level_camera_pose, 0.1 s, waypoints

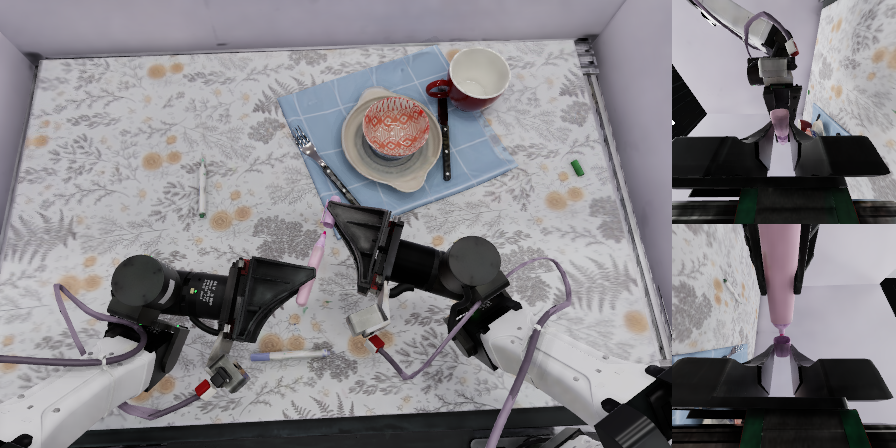R 2 558 196, -96 1 29, -1 -100 2, 22. L -37 556 109, 99 0 -12, 0 100 -1, 23. Camera 746, 0 95 32, 100 0 0
R500639299404501529499400502022 L491639277599500488500600499023

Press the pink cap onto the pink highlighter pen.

R500639298404502529499400502000 L491639277599500488500600499000
